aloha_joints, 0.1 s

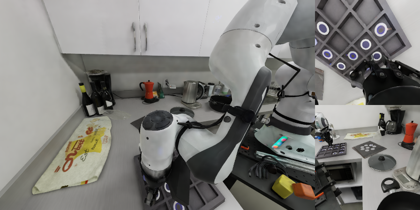R joints 43 48 8 -102 -13 149 45, 400 503 31, 0 0 -100, -26 97 0, 36. Camera 299 654 498, 49 -74 -46, -83 -56 2
[0.751, 0.845, 0.145, -1.778, -0.230, 2.605, 0.786, 0.42]

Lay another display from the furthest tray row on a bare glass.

[0.756, 0.877, 0.142, -1.742, -0.230, 2.601, 0.787, 0.41]
